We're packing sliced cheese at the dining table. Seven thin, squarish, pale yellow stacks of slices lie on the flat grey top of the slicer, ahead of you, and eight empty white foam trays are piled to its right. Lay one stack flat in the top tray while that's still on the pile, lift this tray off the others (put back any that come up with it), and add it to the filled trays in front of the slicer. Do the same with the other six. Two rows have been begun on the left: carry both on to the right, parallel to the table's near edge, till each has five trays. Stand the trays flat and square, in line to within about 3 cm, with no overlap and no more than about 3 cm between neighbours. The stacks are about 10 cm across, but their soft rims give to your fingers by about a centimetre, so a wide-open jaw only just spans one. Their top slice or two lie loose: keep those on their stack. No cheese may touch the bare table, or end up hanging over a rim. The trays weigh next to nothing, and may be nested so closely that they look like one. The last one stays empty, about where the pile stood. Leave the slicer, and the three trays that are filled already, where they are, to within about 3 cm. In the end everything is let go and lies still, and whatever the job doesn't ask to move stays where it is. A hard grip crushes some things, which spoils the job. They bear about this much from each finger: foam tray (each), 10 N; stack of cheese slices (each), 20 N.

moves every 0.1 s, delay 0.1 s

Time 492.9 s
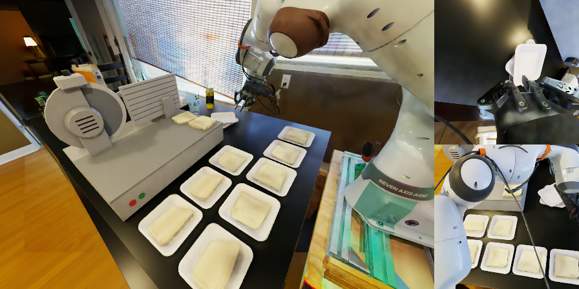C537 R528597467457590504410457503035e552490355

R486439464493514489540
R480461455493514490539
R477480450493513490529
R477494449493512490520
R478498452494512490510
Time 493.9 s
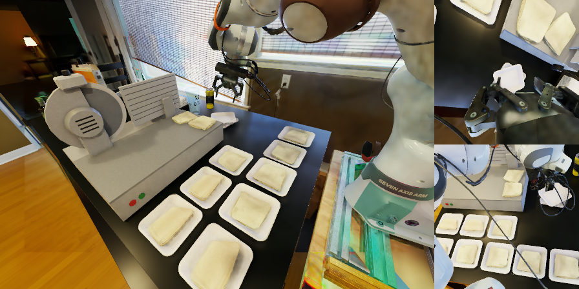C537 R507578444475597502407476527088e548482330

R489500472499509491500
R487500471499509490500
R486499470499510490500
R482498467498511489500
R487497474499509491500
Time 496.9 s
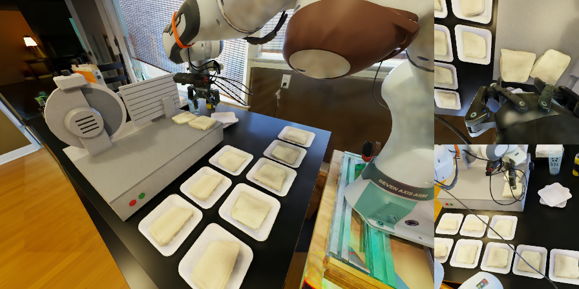C537 R484579416500600501413500550088e542490313

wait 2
R500507503499499501500
R500514506499498501500
R500515506
R500519508499497501500
R498519508500496502500
R496518508500496502500
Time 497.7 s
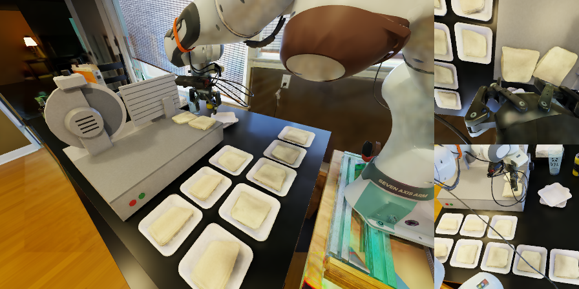C537 R486582417502600500413502550088e541491314

R494516509501496503500
R493514509501496504500
R492513508501497504500
R492514507501497504500
R492514507501497504500
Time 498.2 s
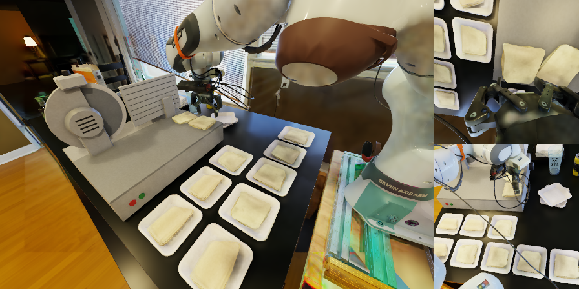C537 R487586418503600499413503549088e540493315

R492512507501497505500
R492510506501497505500
R492507506501497505500
R492505505501498504500
R492505505501498504500
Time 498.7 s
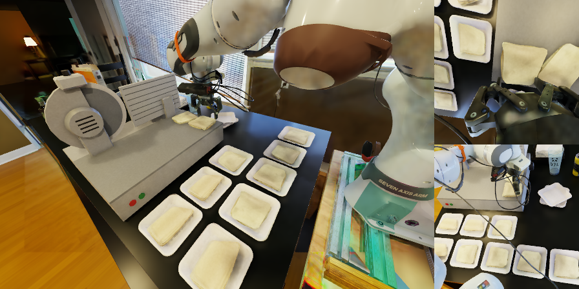C537 R487588418503600499412503548088e540494315

R492505505501498504500
R494504504500498504500
R497503503
R499501502
hold
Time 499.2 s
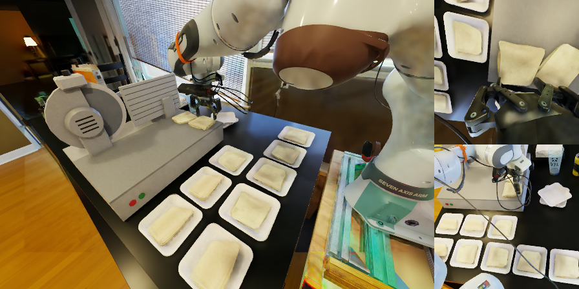C537 R485590420499600500411499546088e539494316

hold
R499499498
R499499498
R499499498
R500499498
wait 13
R501503499
R501505499
R501507500
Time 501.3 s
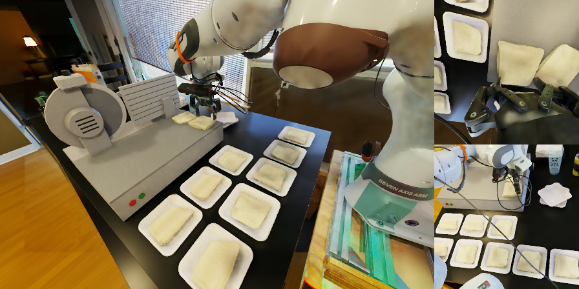C537 R485590419499600500411499546088e540494316

R500507501
R500507502
R500507503
R497506500
R495504496
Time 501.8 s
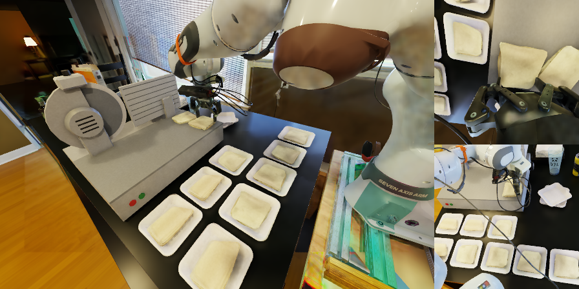C537 R485592418499600499411500546088e539495316

R493503493
R492502491
R492501490
R493501492
R494501494
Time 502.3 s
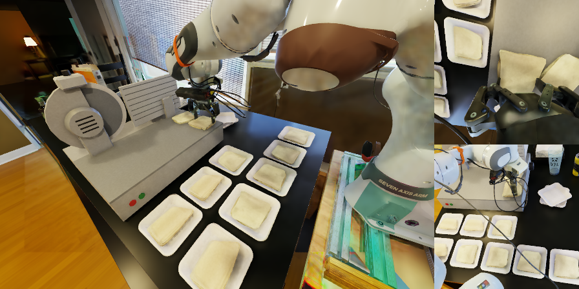C537 R482592414499600499411500545088e539495314

R495501495
R496500495
R496500495
R497500497
R498500499
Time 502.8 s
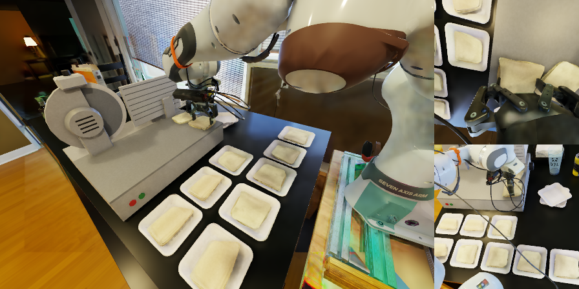C537 R481593411499600499411500545088e540495312

hold
R500499502
R500499502
R500499502
hold
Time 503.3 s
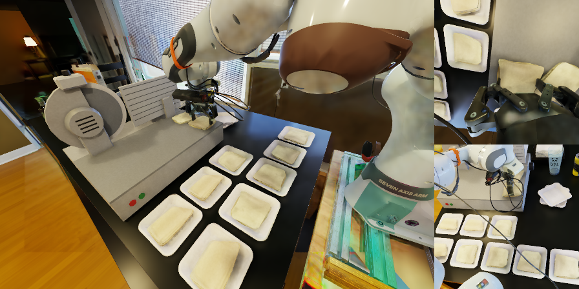C537 R480593411499600499411499546088e540495312

hold
hold
hold
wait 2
R500501500501500499495
R500501500501500499495
